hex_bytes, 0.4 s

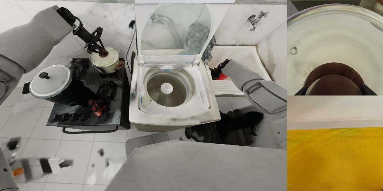R 669 760 544, 1 99 11, 51 -10 86, 69. L -268 430 522, 50 86 1, 1 1 -100, 46. Base. Head -12 66. Camera 555, 1 91 42, 100 -1 0

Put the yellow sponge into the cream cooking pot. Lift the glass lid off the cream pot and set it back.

8027E779C7F37E880A56082A8237B77CB7E77E8989800800800800800
